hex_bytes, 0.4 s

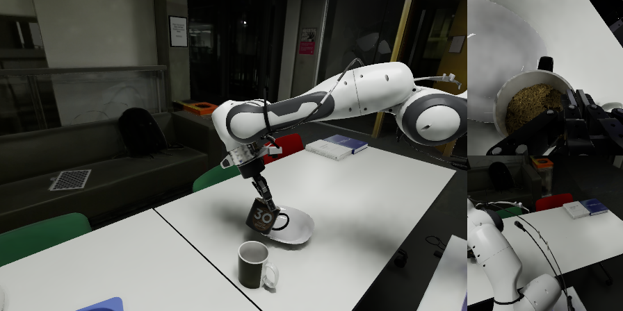R 133 457 690, 49 84 -25, 7 -32 -94, 6. Camera 629, 1 39 92, 100 -3 0

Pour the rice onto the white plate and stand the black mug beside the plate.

8FC71E87A55E3FE51BFF0
